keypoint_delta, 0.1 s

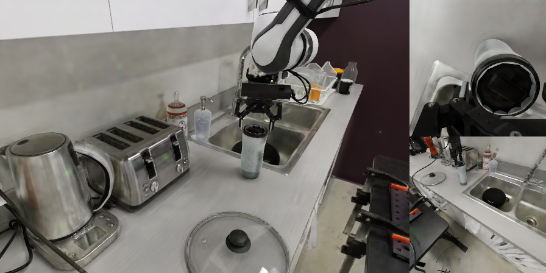R 172 348 728, 0 100 0, -99 0 17, 87. Camera 703, 1 46 89, 100 -2 0

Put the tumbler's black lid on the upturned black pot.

R500500500495500501504500499
